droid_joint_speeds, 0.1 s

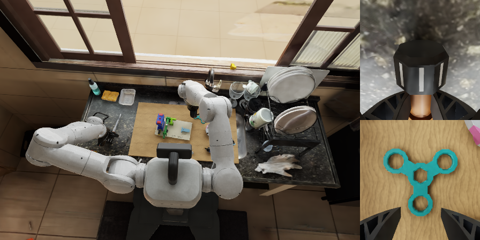R joints 26 -99 -73 -67 -99 -28 -53, 485 -94 58, -2 -22 -97, -100 0 2, 43. L joints 105 31 -61 -116 68 -23 -3, 313 421 23, 25 -3 -97, 14 99 0, 24. Camera -178 -25 1209, 47 2 -88, 6 -100 1

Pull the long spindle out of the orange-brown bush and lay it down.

[0.00, 0.00, 0.00, 0.00, 0.00, 0.00, 0.00, 0.52, -0.04, 0.04, 0.10, -0.03, 0.02, 0.04, 0.03, 1.00]
